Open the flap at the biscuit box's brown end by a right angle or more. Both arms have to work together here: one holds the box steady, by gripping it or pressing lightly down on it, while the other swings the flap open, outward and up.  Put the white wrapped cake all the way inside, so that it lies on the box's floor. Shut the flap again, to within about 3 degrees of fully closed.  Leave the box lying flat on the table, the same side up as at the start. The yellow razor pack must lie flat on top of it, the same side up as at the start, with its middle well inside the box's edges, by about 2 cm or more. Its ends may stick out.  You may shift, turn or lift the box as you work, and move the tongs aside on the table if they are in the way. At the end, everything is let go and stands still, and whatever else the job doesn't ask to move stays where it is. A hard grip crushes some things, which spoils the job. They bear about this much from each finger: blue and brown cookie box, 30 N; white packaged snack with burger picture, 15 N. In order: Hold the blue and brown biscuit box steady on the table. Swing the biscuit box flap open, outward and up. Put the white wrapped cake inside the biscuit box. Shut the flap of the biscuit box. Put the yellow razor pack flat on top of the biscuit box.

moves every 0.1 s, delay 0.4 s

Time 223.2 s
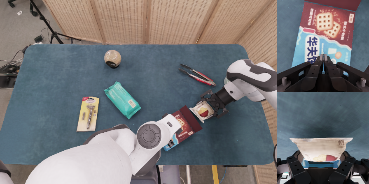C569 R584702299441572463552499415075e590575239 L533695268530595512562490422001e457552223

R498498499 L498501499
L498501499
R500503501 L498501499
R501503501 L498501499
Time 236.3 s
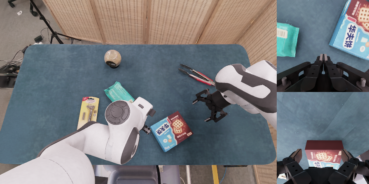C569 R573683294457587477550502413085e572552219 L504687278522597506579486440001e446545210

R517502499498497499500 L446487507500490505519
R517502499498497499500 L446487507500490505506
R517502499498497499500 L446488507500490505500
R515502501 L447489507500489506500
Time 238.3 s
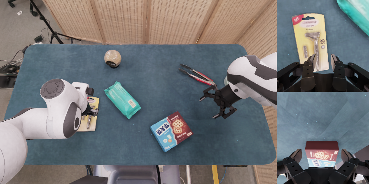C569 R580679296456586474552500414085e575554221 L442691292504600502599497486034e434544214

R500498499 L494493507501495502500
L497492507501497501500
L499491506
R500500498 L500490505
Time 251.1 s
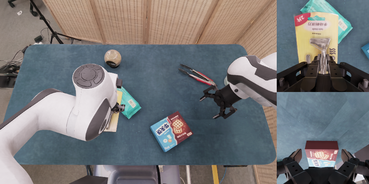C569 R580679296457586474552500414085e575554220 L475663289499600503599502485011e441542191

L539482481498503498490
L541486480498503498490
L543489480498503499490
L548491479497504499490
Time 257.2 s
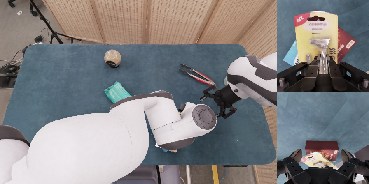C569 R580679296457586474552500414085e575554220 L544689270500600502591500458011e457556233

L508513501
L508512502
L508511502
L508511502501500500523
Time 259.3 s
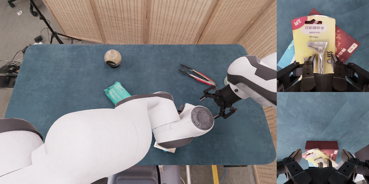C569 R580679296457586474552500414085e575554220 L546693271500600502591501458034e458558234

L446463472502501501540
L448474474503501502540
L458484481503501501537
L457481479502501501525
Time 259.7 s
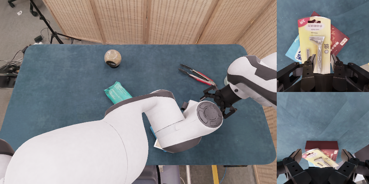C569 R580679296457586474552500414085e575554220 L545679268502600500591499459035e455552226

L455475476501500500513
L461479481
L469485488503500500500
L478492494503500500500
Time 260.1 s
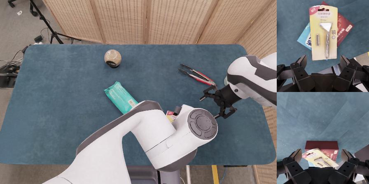C569 R580679296457586474552500414085e575554220 L535670262500600501591500458078e450545208

L485498495
L489501495
L490502495
L491501497
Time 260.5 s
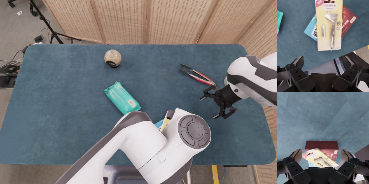C569 R580679296457586474552500414085e575554220 L528665257500600501591501458085e447543194

L493499499
L496498500
L499497500
hold
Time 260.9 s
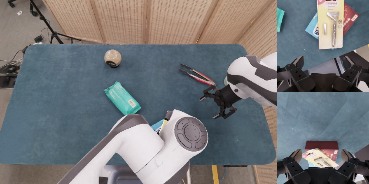C569 R580679296457586474552500414085e575554220 L526665256500600500591500458085e447543191

L502500500
L503502500
L503503499
L503503499
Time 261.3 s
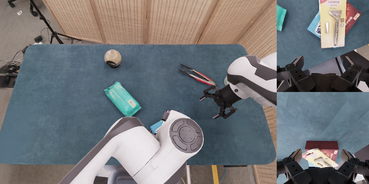C569 R580679296457586474552500414085e575554220 L524665256500600502591501458085e446543189

L503502499
L503502499
L503502500
L502502500
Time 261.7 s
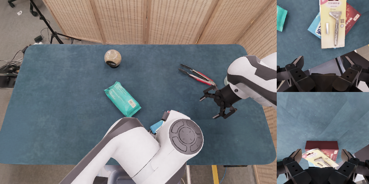C569 R580679296457586474552500414085e575554220 L524664256500600502591501458085e446543188

L502502500
L502502500
L502502500
L502502500
L502501501
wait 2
L501498502
L501498502
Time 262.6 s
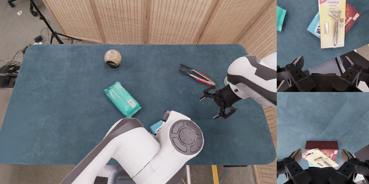C569 R580679296457586474552500414085e575554220 L525665256500600502591501458085e446543188

L501498502
L500498501
hold
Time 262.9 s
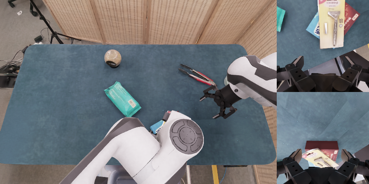C569 R580679296457586474552500414085e575554220 L525665256501600502591500458085e446543189

done
